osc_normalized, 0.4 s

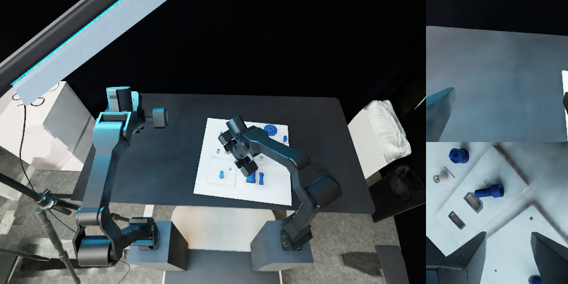R 307 -55 59, 24 24 -94, -75 -56 -34, 36. L 352 252 284, 78 0 -63, 0 -100 0, 86. Camera -134 4 867, 54 2 -84, 0 -100 -2

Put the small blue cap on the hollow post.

[0.069, -0.027, -0.020, 0.227, 0.164, -0.618, 0.15, 0.000, 0.000, 0.000, 0.000, 0.000, 0.000, -1.00]
